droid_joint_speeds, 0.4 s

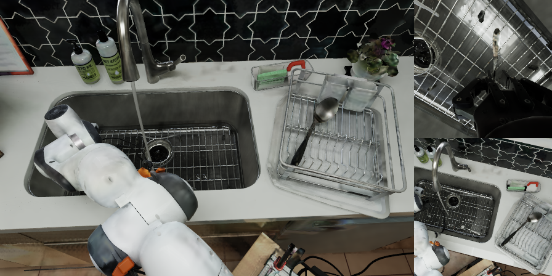R joints -5 66 0 -57 0 118 1, 65 743 54, -1 -11 -99, -99 11 0, 33. Camera 2 143 993, 40 36 -84, 67 -75 0

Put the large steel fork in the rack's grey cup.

[0.00, 0.02, 0.00, 0.01, 0.01, 0.01, 0.01, 0.63]
